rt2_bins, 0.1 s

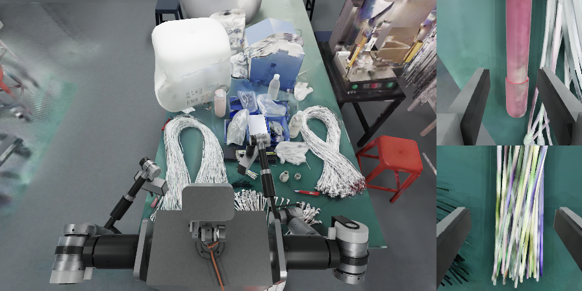R 521 -174 34, -1 0 -100, 85 -52 -1, 50. L 364 313 40, -13 4 -99, -35 -94 0, 30. Camera -147 -21 1301, 55 0 -84, 1 -100 0

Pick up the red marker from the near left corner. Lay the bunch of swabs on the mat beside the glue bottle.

0 128 128 126 129 128 130 100 128 129 127 128 128 128 162
